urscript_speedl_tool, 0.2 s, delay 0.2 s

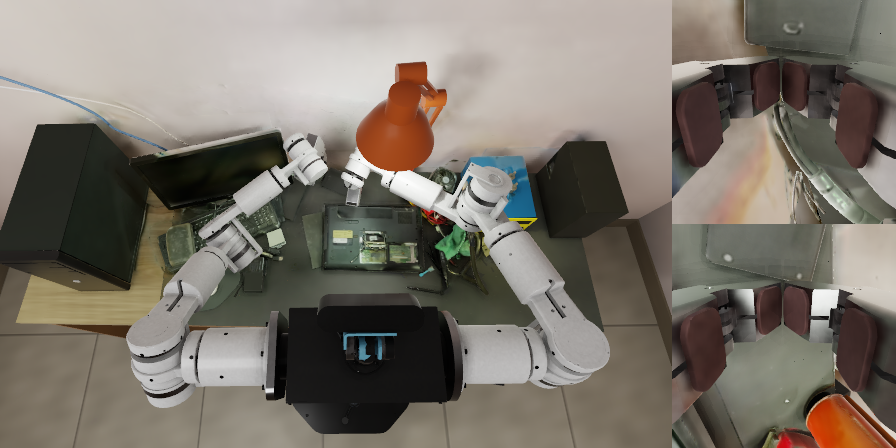R 76 1320 707, 9 89 45, 20 -46 87, 15. L -75 1318 764, 12 93 34, -34 36 -87, 15. Camera 1338, -1 93 38, 100 1 0

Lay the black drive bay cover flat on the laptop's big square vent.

speedl(in_tool([0.008, -0.012, 0.013, 0.02, 0.01, 0.01]), a=5) # right
rq_move(218) # right
speedl(in_tool([-0.001, 0.003, 0.007, 0.00, 0.00, 0.00]), a=5) # left
rq_move(219) # left
